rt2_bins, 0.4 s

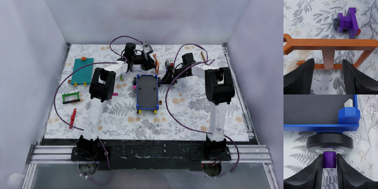R 420 -87 46, 0 93 -38, 100 -1 -1, 17. L 543 -36 65, 23 -94 -26, -97 -24 1, 36. Camera -194 36 937, 50 1 -86, 0 -100 -1

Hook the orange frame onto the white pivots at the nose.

0 128 128 128 128 128 128 255 130 122 124 128 128 128 152
